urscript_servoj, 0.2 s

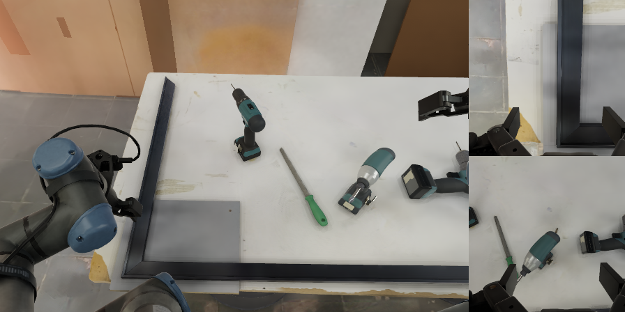R joints -73 -54 -112 -77 81 16, 375 -373 428, 48 -2 -88, -3 -100 1, 87. L joints -57 -58 -144 -62 86 31, 300 319 130, 11 -2 -99, 1 -100 2, 88. Camera -49 21 867, 60 1 -80, 1 -100 0
servoj([-1.2780, -0.9451, -1.9464, -1.3438, 1.4162, 0.2740]) # right
rq_move(1) # right
servoj([-0.9995, -1.0175, -2.5177, -1.0903, 1.5000, 0.5439]) # left
rq_move(0) # left

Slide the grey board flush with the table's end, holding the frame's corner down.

servoj([-1.0493, -1.0404, -2.6837, -0.9793, 1.5658, 0.5124]) # left
